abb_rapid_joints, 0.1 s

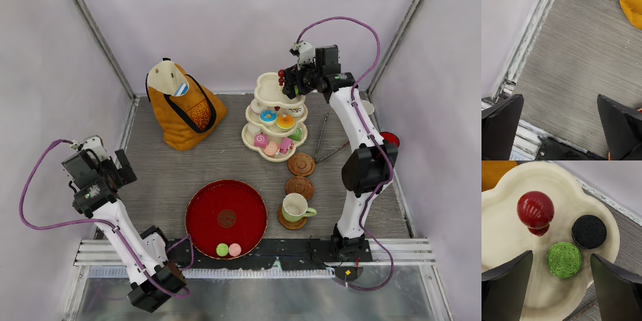R joints 10 110 112 -36 -20 -14, 512 -157 282, 70 48 -52, 57 -82 1, 65. L joints 39 44 60 -57 10 9, 178 418 248, 69 33 -65, 43 -90 -1, 86. Camera -185 -6 963, 50 4 -86, 1 -100 -4
T_ROB_R: MoveAbsJ [10.1,110.1,112.2,-35.9,-19.9,-13.6], vmax, fine, tool0;
T_ROB_R: g_MoveTo 65.1;
T_ROB_L: MoveAbsJ [38.6,43.7,59.7,-56.6,9.9,9.0], vmax, fine, tool0;
T_ROB_L: g_MoveTo 85.8;

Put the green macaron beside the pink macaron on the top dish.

T_ROB_R: MoveAbsJ [8.4,105.4,112.4,-42.6,-21.9,-14.7], vmax, fine, tool0;
T_ROB_R: g_MoveTo 65.5;
T_ROB_L: g_MoveTo 85.9;
